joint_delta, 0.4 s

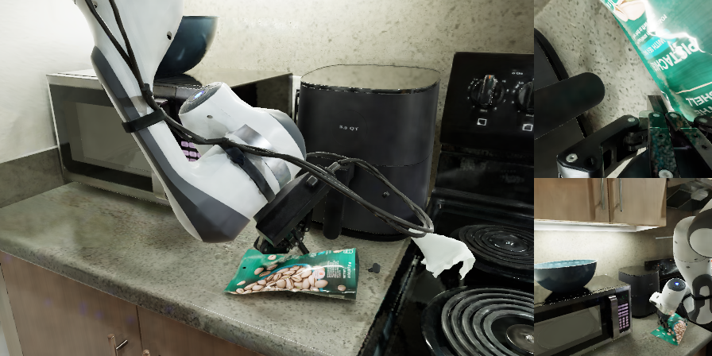R joints 33 46 -48 -126 -52 200 0, 612 -105 16, 47 -26 -84, -72 43 -54, 0. Camera -22 -333 402, 85 40 -35, 42 -91 0

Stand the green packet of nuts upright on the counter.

R443468535512471465484500
